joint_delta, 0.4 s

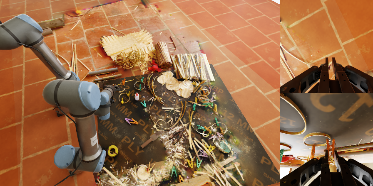R joints -33 -119 -136 35 90 -177, 421 190 60, 40 65 -65, -82 57 5, 17. L joints 30 -105 -80 -85 90 -121, -183 812 278, 0 0 -100, -86 50 0, 12. Camera 311 -507 1051, 23 47 -85, 89 -45 0

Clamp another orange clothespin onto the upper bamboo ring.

R499487503509499507515 L500500500500500500499
